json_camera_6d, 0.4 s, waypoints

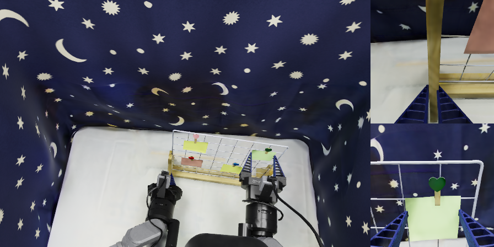R 245 104 985, 13 -90 42, 99 13 -3, 73. L -62 196 1196, 12 -61 79, 99 13 -5, 13. Camera 1230, 2 -45 -89
{"right": {"position": [0.245, 0.104, 0.985], "rotation": [0.025, -0.424, -0.905, 0.991, 0.128, -0.033], "gripper": 0.073}, "left": {"position": [-0.062, 0.196, 1.196], "rotation": [0.071, -0.783, -0.617, 0.991, 0.127, -0.047], "gripper": 0.013}}

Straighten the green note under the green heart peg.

{"right": {"position": [0.250, 0.105, 0.985], "rotation": [0.026, -0.424, -0.905, 0.992, 0.126, -0.031], "gripper": 0.068}, "left": {"position": [-0.063, 0.195, 1.195], "rotation": [0.072, -0.784, -0.617, 0.991, 0.125, -0.043], "gripper": 0.008}}
